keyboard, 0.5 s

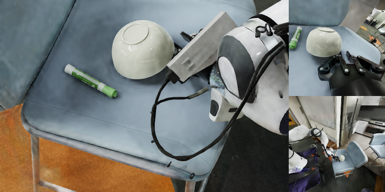R 80 798 535, -45 51 73, 71 -29 64, 26. Camera 823, 0 89 46, 100 0 0

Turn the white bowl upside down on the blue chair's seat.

> d10 r1 s1 k1 l1 x1
